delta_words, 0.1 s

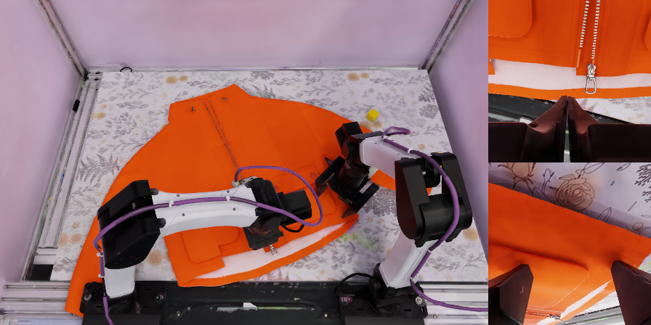R 224 949 422, -4 100 -1, 71 2 -70, 81. L 24 890 295, -8 97 24, 93 -1 36, 0. Camera 971, -1 86 50, 100 2 0

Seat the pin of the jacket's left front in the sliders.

R right 4 down 13 away 1 cw 1 tipright 1 close 1 L left 8 down 5 away 4 tipnear 2 cw 1
